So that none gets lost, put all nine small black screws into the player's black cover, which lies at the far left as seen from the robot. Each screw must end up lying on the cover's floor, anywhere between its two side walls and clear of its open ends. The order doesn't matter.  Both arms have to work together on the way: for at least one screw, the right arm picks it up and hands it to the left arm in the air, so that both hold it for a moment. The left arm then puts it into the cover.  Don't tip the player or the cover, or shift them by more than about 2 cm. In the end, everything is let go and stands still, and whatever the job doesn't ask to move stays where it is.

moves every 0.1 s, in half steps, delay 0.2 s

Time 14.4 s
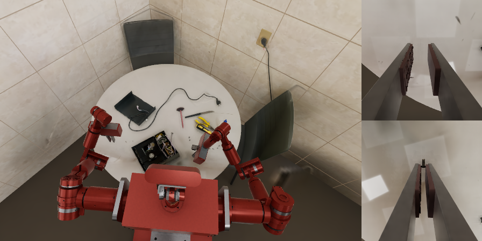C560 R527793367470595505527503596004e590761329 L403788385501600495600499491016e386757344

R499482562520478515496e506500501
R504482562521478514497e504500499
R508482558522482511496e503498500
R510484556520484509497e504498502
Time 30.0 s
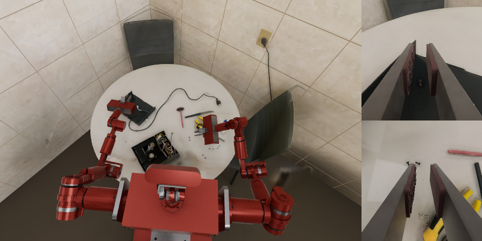C560 R531785397448583523493469595015e591760330 L418789473517537591598500482012e404768334

R469530512510468474500e459476523
R466536512512460467500e451468525
R468538511515452462500e445464524
R474538509514446457500e441460522
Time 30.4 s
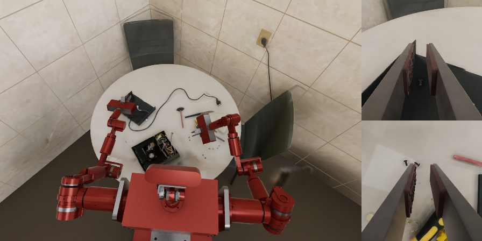C560 R526791399460590519466466588015e584755334 L418789473517537591598500482012e404768334

R482534507513446453500e438456519
R491526508512448454500e440458515
R499518508510452458500e449462510
R505510509508458462500e457466507
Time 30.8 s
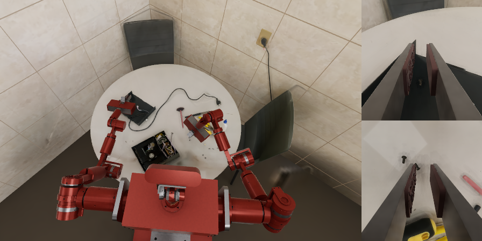C560 R522799401485597516425478562015e572747338 L418789473517537591598500482012e404768334

R508504506504468471500e467474504
R505500503503482482500e480484501
R501500502502494493500e493494501
hold
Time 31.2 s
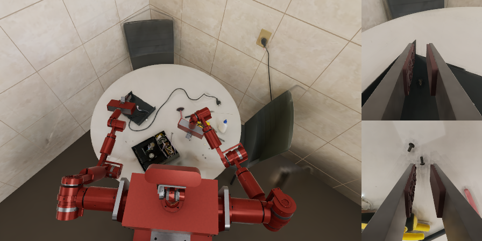C560 R523801402502598519409494541015e565742339 L418789473517537591598500482012e404768334

hold
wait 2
R498502501499492498500
R498504501499486498500
R498504501500488497500
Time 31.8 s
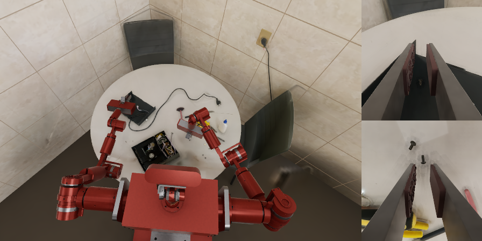C560 R523801402503598519408495539015e564741339 L418789473517537591598500482012e404768334

R497504500500488497500
R500502500499490498500
R498502501
R498504501
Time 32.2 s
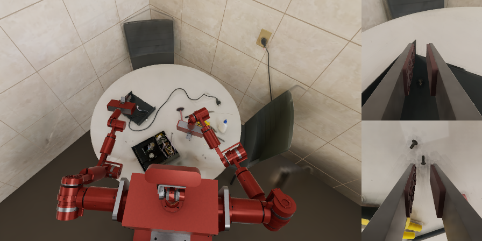C560 R523802402503598518405497530015e564741339 L418789473517537591598500482012e404768334

R499504498
R500506500
R500506500
R500504500
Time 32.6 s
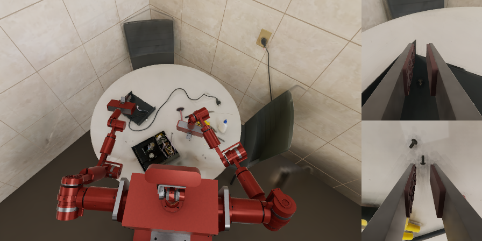C560 R523802403502598519405497530015e564741339 L418789473517537591598500482012e404768334

R500504500
R500504500
R500504500
R500506500
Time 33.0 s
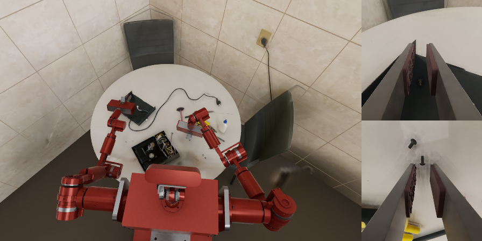C560 R523803403502598519405497530015e564741339 L418789473517537591598500482012e404768334

R500506500
R499506498
hold
R500500500
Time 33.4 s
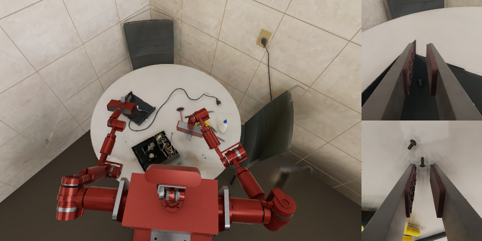C560 R523804403502598519405497530015e564741339 L418789473517537591598500482012e404768334

hold
R500500500
R502498499
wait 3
R500498497
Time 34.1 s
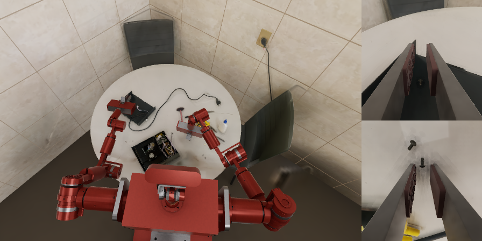C560 R523804403502598519405497530015e564742339 L418789473517537591598500482012e404768334

R500496497
R500498497
R500498497
R500502497
R500504500
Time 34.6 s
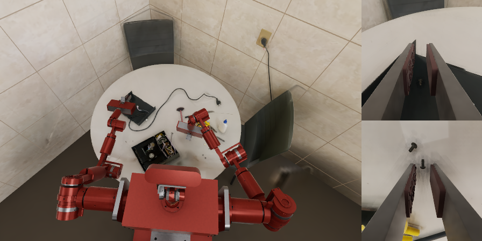C560 R523804402502598519404497529015e564742339 L418789473517537591598500482012e404768334

R500504500
R500504500
hold
hold
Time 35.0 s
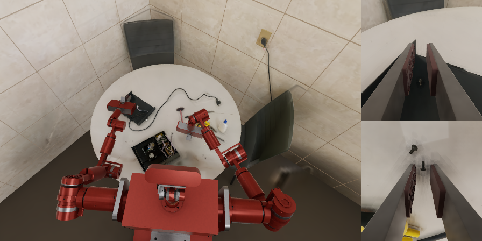C560 R523804402502598519404497529015e565742339 L418789473517537591598500482012e404768334

hold
R500498500
R502496499
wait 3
R501500502
R500498503
R501496504
R503496503
R501500502
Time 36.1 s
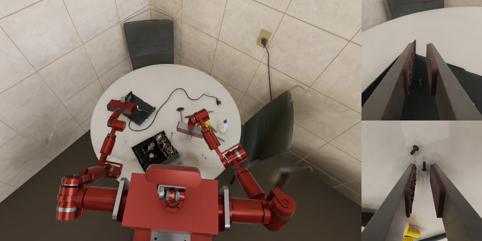C560 R523804402503598518404497529015e565742339 L418789473517537591598500482012e404768334

R500504500
R498504501
R500504503
hold
R500500500
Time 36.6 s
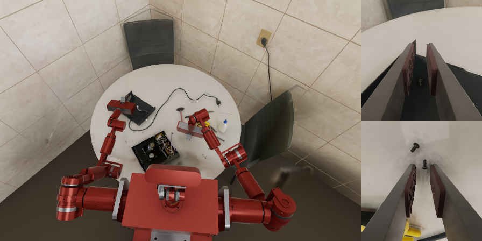C560 R523804402502598518405497530015e565742339 L418789473517537591598500482012e404768334

hold
R500498500
R502496499
hold
hold
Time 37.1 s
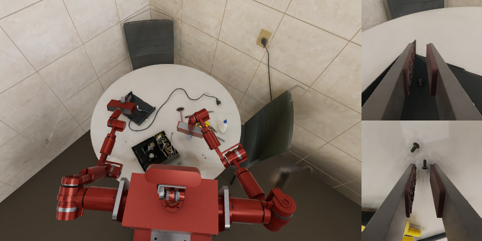C560 R523804402502598519405497530015e565742339 L418789473517537591598500482012e404768334

hold
R500500503500500500485
R498500501500500500485
hold
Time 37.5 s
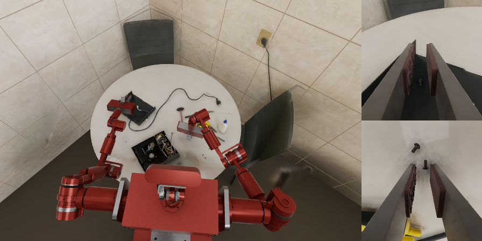C560 R523804402502598518405497530004e565742339 L418789473517537591598500482012e404768334

hold
hold
R501492502
R500484500
R500478500
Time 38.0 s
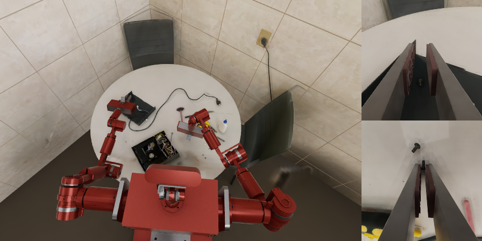C560 R524804402503598518405497530004e565742339 L418789473517537591598500482012e404768334

R500474500
R500484500
R500494500
hold
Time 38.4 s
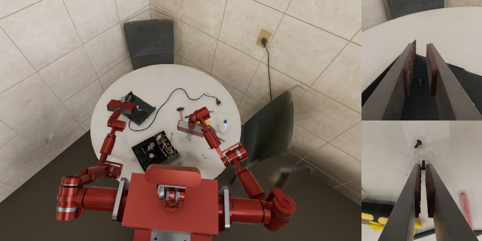C560 R524800402503598519404497529004e565741340 L418789473517537591598500482012e404768334

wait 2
R497500500500502503496e500500500
R494500499498512510496e510506500
R492498496496524521496e520516499
R492494494496534529496e532528495
